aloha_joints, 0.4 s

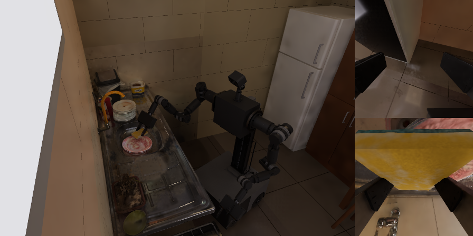R joints 163 -99 91 67 -5 -100 1, 703 -400 49, 65 6 -76, -7 100 2, 65. L joints -78 -90 106 -101 20 45 -23, 563 396 -287, 73 0 -68, 0 -100 0, 86. Torso joints 503. Base. Head -12 30. Camera 1354 923 1175, -50 -65 -56, -79 61 0
[-1.360, -1.570, 1.855, -1.767, 0.348, 0.785, -0.398, 1.00, 2.853, -1.723, 1.593, 1.176, -0.080, -1.752, 0.013, 0.75, 0.503, 0.000, 0.000, 0.000, -0.209, 0.524]

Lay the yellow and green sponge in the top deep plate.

[-1.360, -1.570, 1.855, -1.767, 0.348, 0.785, -0.398, 1.00, 2.891, -1.612, 1.272, 0.889, 0.254, -1.465, 0.146, 0.72, 0.503, 0.000, 0.000, 0.000, -0.208, 0.523]
